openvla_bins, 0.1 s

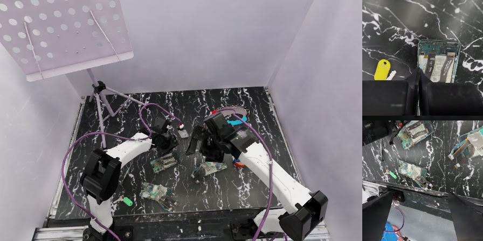R 65 131 809, -40 19 90, 88 34 32, 86. L -63 152 1026, 42 31 85, 44 75 -49, 0. Camera 974, -3 -56 -83

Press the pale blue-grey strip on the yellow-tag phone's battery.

128 128 128 128 128 128 237 127 131 131 126 127 129 0
